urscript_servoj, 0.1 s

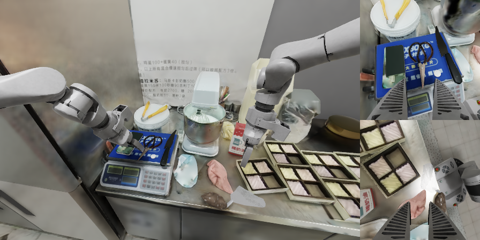R joints 79 -39 -147 -102 -98 52 -35, 450 -245 191, -10 6 -99, -87 48 12, 45. L joints -50 79 107 -124 -120 51 36, 518 229 204, 40 -17 -90, -39 -92 0, 69. Base. Camera 54 24 685, 81 0 -58, 0 -100 0
servoj([1.3702, -0.6785, -2.5617, -1.7866, -1.7055, 0.9125, -0.6157]) # right
rq_move(160) # right
servoj([-0.8692, 1.3749, 1.8593, -2.1583, -2.0977, 0.8902, 0.6344]) # left
rq_move(108) # left
set_base([0.000, 0.000, 0.0000])

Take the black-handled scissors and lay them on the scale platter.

rq_move(158) # right
servoj([-0.9032, 1.4078, 1.8492, -2.1774, -2.1222, 0.9474, 0.6341]) # left
rq_move(88) # left
set_base([0.000, 0.000, -0.0003])
